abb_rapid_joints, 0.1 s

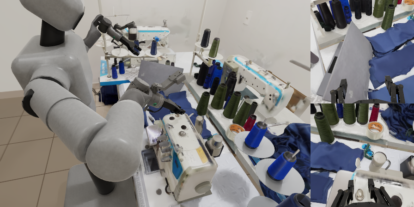R joints -79 123 64 -133 116 7 -60, 446 -132 267, 76 13 -64, 24 -97 8, 27. L joints 24 43 -56 -118 -15 60 -71, 361 425 310, 74 -33 -59, -39 -92 4, 72. Camera 194 -655 786, 19 74 -65, 97 -25 0
T_ROB_R: MoveAbsJ [-79.1,123.0,63.6,-132.5,116.4,7.2,-60.4], vmax, fine, tool0;
T_ROB_R: g_MoveTo 26.9;
T_ROB_L: MoveAbsJ [23.8,42.6,-56.1,-118.2,-14.9,59.6,-70.7], vmax, fine, tool0;
T_ROB_L: g_MoveTo 72.4;

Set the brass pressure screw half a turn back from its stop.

T_ROB_R: MoveAbsJ [-90.0,125.6,74.3,-132.9,118.0,5.8,-71.6], vmax, fine, tool0;
T_ROB_R: g_MoveTo 20.5;
